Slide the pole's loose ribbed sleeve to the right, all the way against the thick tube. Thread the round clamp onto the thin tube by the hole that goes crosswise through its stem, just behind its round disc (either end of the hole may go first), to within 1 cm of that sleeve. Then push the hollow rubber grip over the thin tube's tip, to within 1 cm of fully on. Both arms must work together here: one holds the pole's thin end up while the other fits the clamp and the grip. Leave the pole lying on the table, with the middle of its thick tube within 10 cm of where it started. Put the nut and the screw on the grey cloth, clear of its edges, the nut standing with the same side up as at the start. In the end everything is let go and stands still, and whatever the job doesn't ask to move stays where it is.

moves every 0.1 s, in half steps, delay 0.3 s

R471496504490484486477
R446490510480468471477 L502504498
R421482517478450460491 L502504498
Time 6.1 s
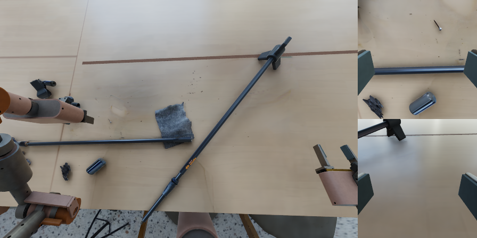C576 R619626257501537593600499499078e631602107 L410623276499600505600500501078e402605215

R404480520475438454500
R398482521478430454500
R399480523482426457500
R402488522486424461500
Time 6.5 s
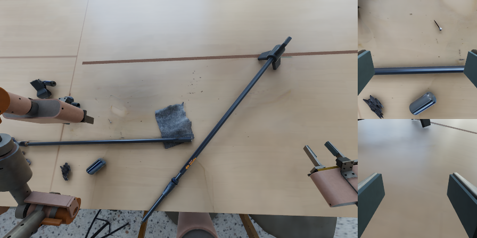C576 R606626258487553584594481527057e645605121 L409623276499600505600501501078e402605215

R401490526489422468500e511506688
R399492525492420474500e486500674
R395492525493420479500
R397496523496420485500
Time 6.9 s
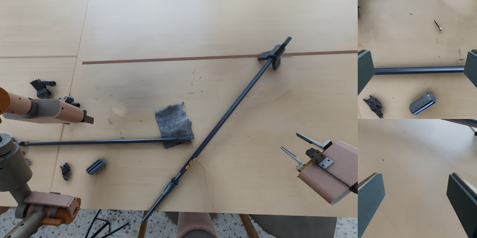C576 R586624261467569565563465570056e660608154 L409623276499600505600501501078e402605215

R395498523498418490500
R402508520501418496500
R404512518502416502500
R411522517501418508500
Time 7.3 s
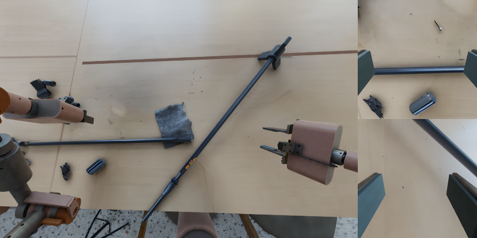C576 R563625264448579530497462593056e654606190 L409623276499600505600501501078e402605215

R410524519502420512500
R429522516502438514500
R444518512502454514500
R471508506501476508500
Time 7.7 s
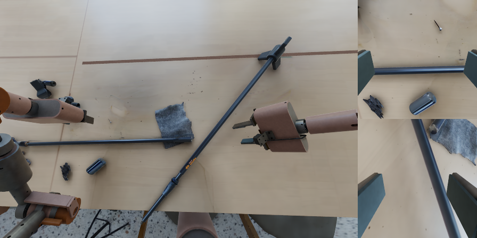C576 R544628267437578495443459571056e641601212 L409623276499600505600501501078e402605215

R491502505
hold
hold
hold
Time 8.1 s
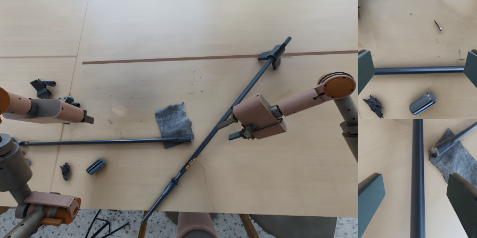C576 R535631268435573478429453552056e630598222 L409623276499600505600501501078e402605215

hold
R497516510500504500489
R493532517500506500489
R487544522500506500495
R484554526498508500500
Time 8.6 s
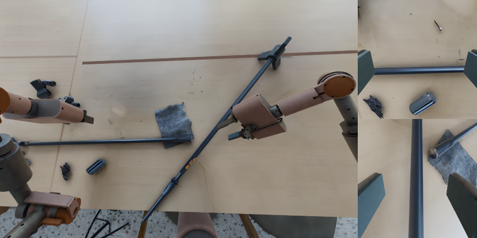C576 R535631269435573478429453552053e629598222 L409623276499600505600501501078e402605215

R485548522
R488538514
R491526509
R493522507
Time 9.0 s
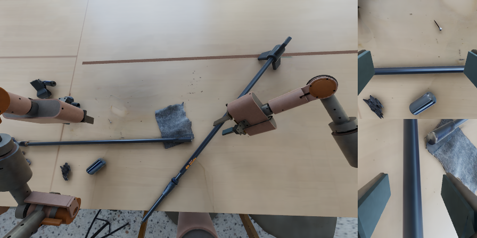C576 R532639274434572481432453556046e627599222 L409623276499600505600501501078e402605215

R495512505500500498460
R498504502500500498460
R500500500500500500475
R500500500500502500481
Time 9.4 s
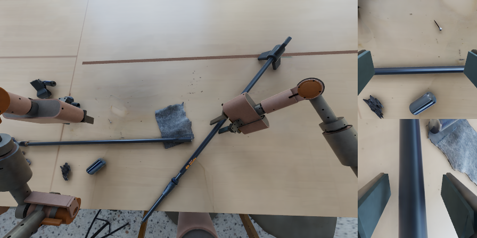C576 R530644275434572481432453556046e624599222 L409623276499600505600501501078e402605215

R500502500500502500481
R500502502498502500481
hold
hold
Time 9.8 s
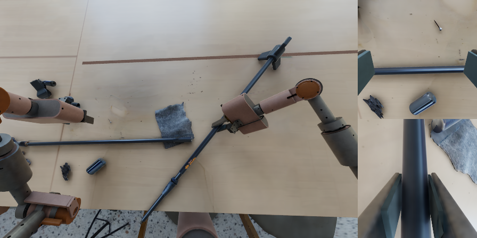C576 R530645275434573480431453555021e623599222 L409623276499600505600501501078e402605215

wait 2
R500486500495500503490 L508492501502512502481
R498472502493502505490 L518484501501522504481
R495464503491502507490 L524480502501526504493
R491454503489502508490 L522480503503526507500
R482460513491506507490 L522478503503528507500
R472466524493512505490 L526476504503532507500
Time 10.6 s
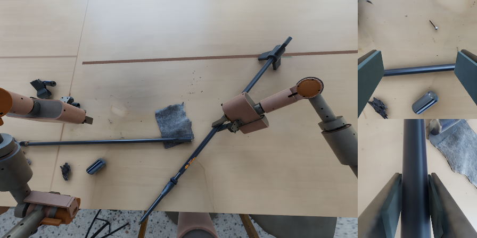C576 R530643275433571479432453556021e623599223 L412622277498600506600502491061e402604216

R462478535495516505490 L528472504503536509500
R457484542497518504490 L530470504502540510500
R457490546498518502490 L532470505502540510500
R456490548498518502490 L532470505503540509500
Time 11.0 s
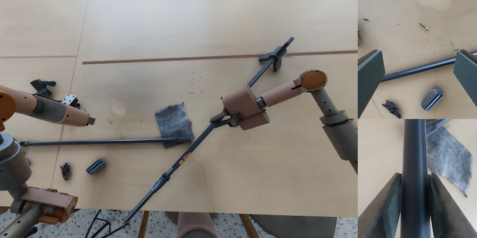C576 R526636279429567479437453562020e620597225 L417617277495600508595507470060e401602219

R458492548498518502490 L530470504501540510500
R458490548498518502490 L528472504500540512500
R460486549497518504490e458492508 L530472504501540510500
R464484551497518504490e458490508 L530472504499540510500
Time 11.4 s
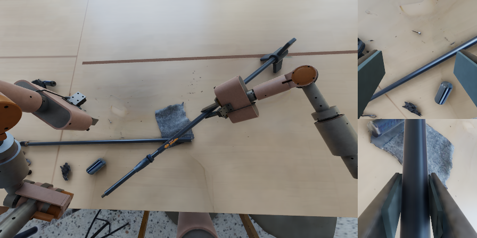C576 R518635288426567488446454570020e614595228 L423611278491599512581514443060e401597224

R466480554497520506490 L526474504499536510500
R466478554497518506490 L522476503501530510500
R470476552497518506490 L520480503501526508500
R472476552497518506490 L518484503499524508500
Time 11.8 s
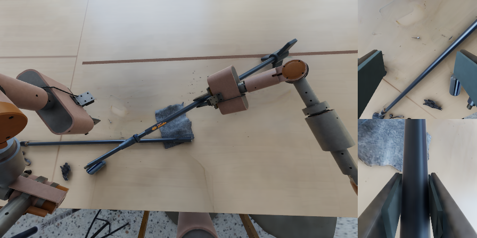C576 R510633299424565497457454577020e606593230 L428605279488598514560519422060e400592230

R477480543497514506490 L516486502499522508500
R481480534497510506490 L516484502499520506500
R489488517499506504490 L510490501499512504500
R495492505 L502496502
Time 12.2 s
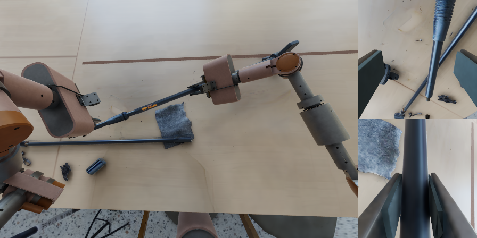C576 R505630310423563506469454583020e601589233 L432602279484597517543522412060e401588233

R498496500
hold
hold
hold
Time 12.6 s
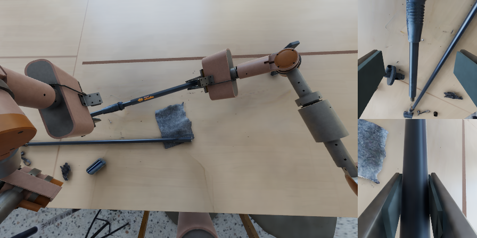C576 R503628313422562509473454585020e599588234 L433600280483597518536523410060e401586235

L505522509500502500484
L510544518500504498484
L513568524500506498493
L512580528500506500500
L507574523
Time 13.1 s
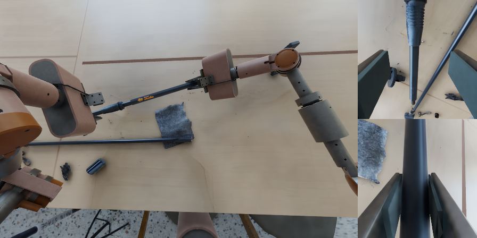C576 R503628313422562509473454585020e599588234 L434602281484597518535523409048e401587234

L502562516
L499546508
L497534504
L498516502500500500478
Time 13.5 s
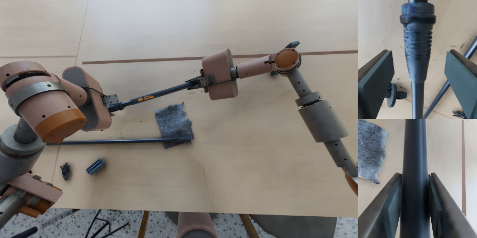C576 R503628313422562509473454585020e599588234 L437616286485597519532523408043e398591231

L500506502500500500478
L500502502500500500492
L500500500500500500495
L500500500500500500495
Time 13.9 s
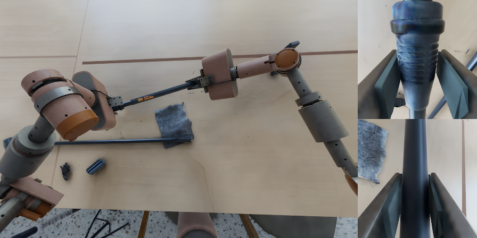C576 R503628313422562509473454585020e599588234 L436622287485597518532522408028e397592229

L500500500500500500495
L514502504500500500505
L527502510
L540504514
L548504517
L544504515
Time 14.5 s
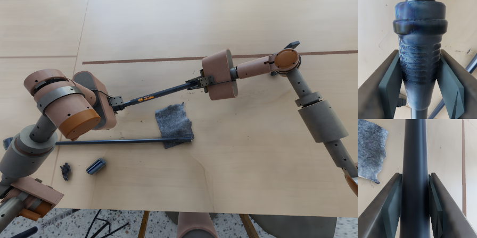C576 R504628313422562509473454584020e599588234 L437623288484597518532522408026e398592229

L538504514
L529502510
L519502507
L510500503
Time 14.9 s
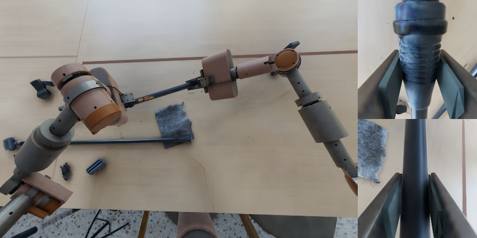C576 R504628313422562509473454584020e599588234 L445624291484597518532522408026e404591232

hold
hold
hold
L502500500500500500523
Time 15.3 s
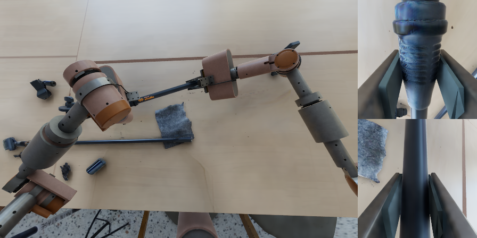C576 R504628313422562509473454584020e599588234 L448624292483597518532522408026e407591233

L502500500500500500523
L500500498500500500509
hold
hold
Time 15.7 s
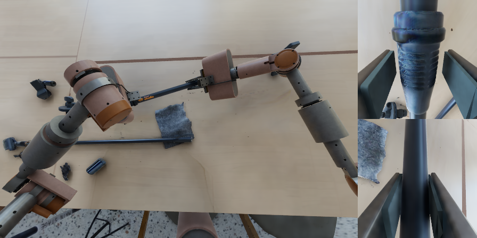C576 R503628313422561509473454584020e599588234 L448624292484597518532523408044e407590233

hold
L501464494500500500528
L502430486500500500528
L483424491503470492510
L464436497506438487500
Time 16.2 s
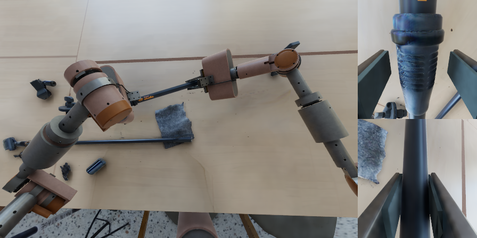C576 R503628313422561509473454584020e599588234 L449623291484597518532522408058e407590233

L445454500506416485500
L437466503506406485500
L431478504506402485500e505502497
L431486504504402486500e498502498
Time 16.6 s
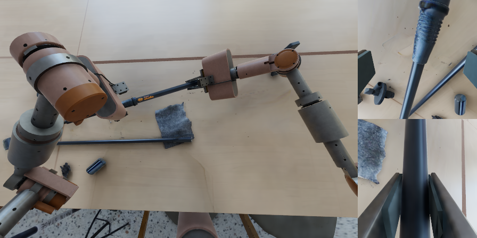C576 R503628313422561509473454584020e599588234 L445611290485597516552522418077e410588235

L428496506504404488500
L426504505503402490500
L426512505503400490500
L427518503503402492500
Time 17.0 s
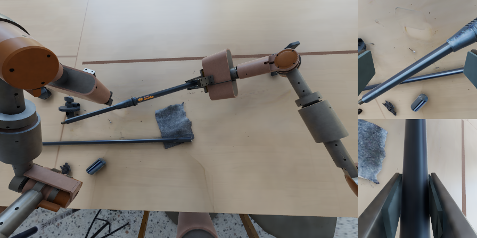C576 R503628313422561509473454584020e599588234 L431605291486599510597516483077e412589234

L427520503503402494500e495502495
L429520504501402496500e492498501
L428522506500402498500
L426524505500402500500
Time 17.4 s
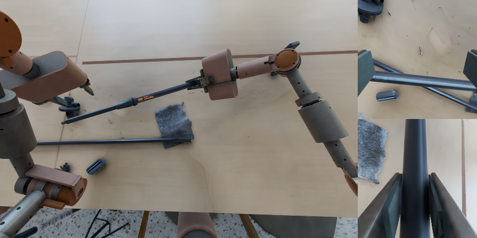C576 R503628313422561509473454584020e599588234 L416607292487599503583509554077e414590233

L435528502500402500500
L441530503500402502500
L447532502499402504500e499490508
L451532503499402504500e495488507
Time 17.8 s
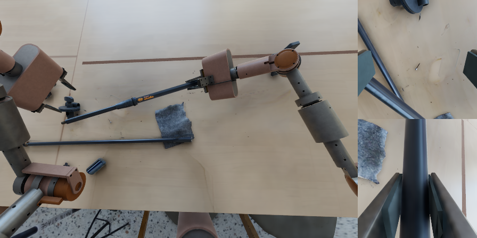C576 R503628313422561509473454584020e599588234 L401612293490599495525508597077e414589233

L455536501497404506500
L455538501497402508500
L457540502497402510500
L457542504496404512500
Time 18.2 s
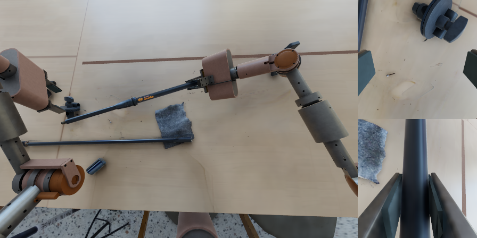C576 R503628313422561509473454584020e599588234 L390619295493599489453507588077e416587235

L465534503495424509500e486484510
L474526500497442508500e484486510
L484512500499470504500
L496502499500494500500
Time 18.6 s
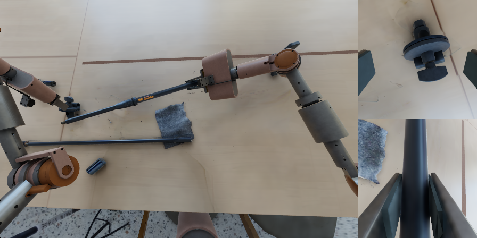C576 R503628313422561509473454584020e599588234 L381627296496598482406503535077e416583238

hold
hold
hold
L500526514483498504500
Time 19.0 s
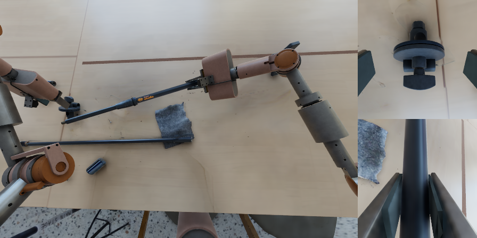C576 R503628313422561509473454584020e599588234 L378630296498598481401501516077e415581239

L502550529467496505500
L502550514477500503500
L499538494492502501500
L499522492
L499508496
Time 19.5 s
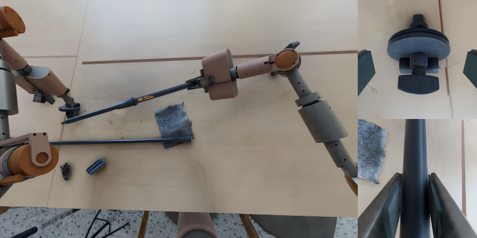C576 R503628313422561509473454584020e599588234 L379636299496595469401501514077e411574244

hold
hold
hold
hold
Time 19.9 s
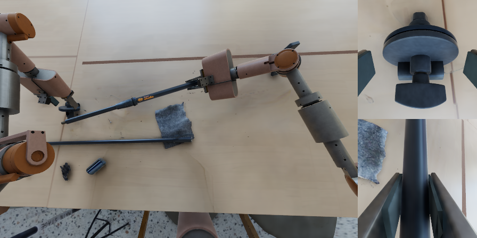C576 R503628313422561509473454584020e599588234 L379640298496594467401501515077e410573244

L500508498
L499518496
L497526493
L498532490
L499528490
L499522492e515506496
L501510496500502500460e514500500
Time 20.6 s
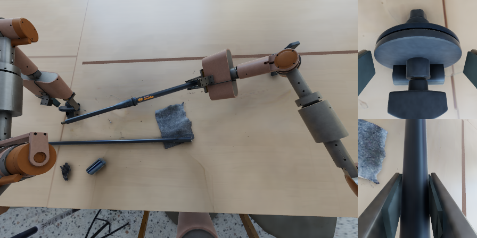C576 R503628313422561509473454584020e599588234 L378643298495594468401500515077e410574243

L500502498500500500460
L502500500500500500460
L502500500500500500460
L500500500500500500460
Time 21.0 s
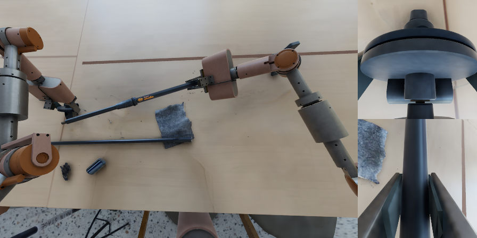C576 R503628313422561509473454584020e599588234 L377647296495594467401500515074e411576242

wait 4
L500474500
L500448500
L494440501504526499490
L486442502506550499490
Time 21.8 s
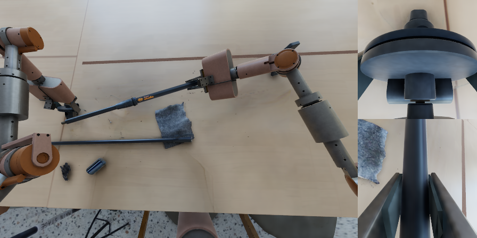C576 R503628313422561509473454584020e599588234 L377647296495594467401500515074e412576242

L480452501506572503490
L478460499503588505490
L478466499501592508490
L476466498497592510490
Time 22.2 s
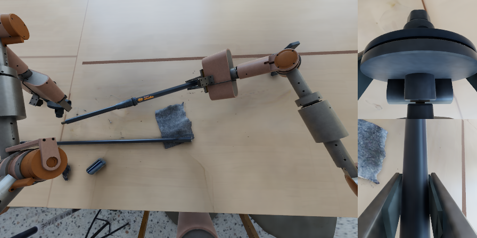C576 R503628313422561509473454584020e599588234 L376635296488595472409501541074e414579240

R497502508500502500490 L476466498492590515490
R494502515500504500490 L474464498489590519490e440544455
R493500523498508500490 L481466495483590520490e432538455
R490500527498510500490 L481466491480588523490
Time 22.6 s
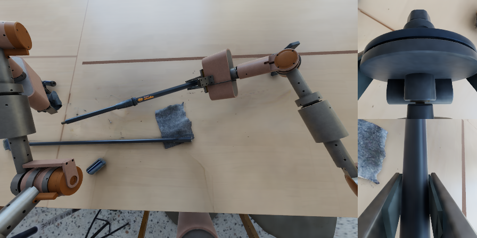C576 R503628313422561509473454585020e599588234 L372628296468594486457499590074e412590232

R490498529500510500490 L487468490476586529490
R491500531500508500490 L490470486473584532490
R492500525500508500490 L496472483469582534490
R493498519 L501474482464580535490
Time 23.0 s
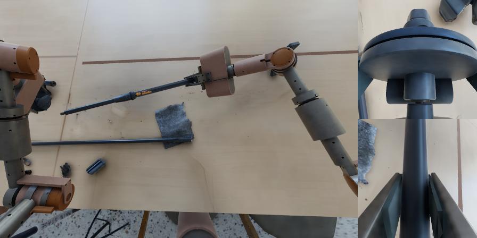C576 R502628318422562513478454586020e596586235 L369621295450587501522511597074e400597223

R499500510 L507476479462576541490
R499498504 L509476477459574542490
L514476474457570546490
L518478472454566550490
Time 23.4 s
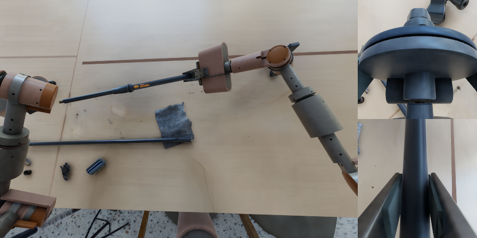C576 R500628322423562516481454587020e594583236 L369616291437576515562539568074e387600216

L520480473452564553490
L520480475449560555490
L521486483449552555490
L522492491451546555490e489488504
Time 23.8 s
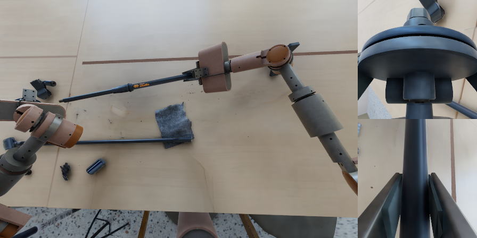C576 R500628322423562516482454587020e593583237 L372611285424558530562578506074e372595212

L527508508475526533490e522518499
L535526523497506508490
L540532532
L540530532e561538501
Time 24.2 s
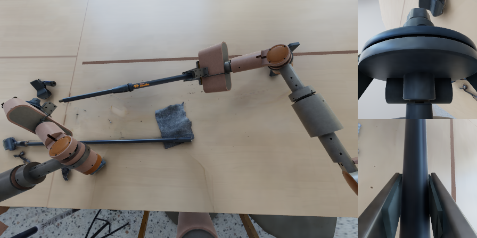C576 R500628322423562516482454587020e593583237 L376608282418540542523589460074e367590214

L533518521e554540490
L525510508
L512502502
Le509508495
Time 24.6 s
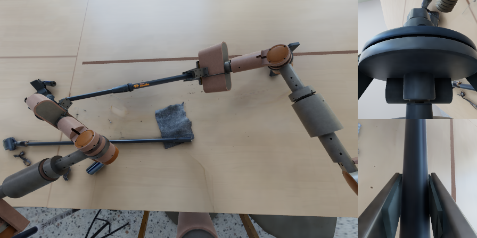C576 R500628322423562516482454587020e593583237 L382613288418539543521589459074e375595215

Le505506495
hold
hold
hold
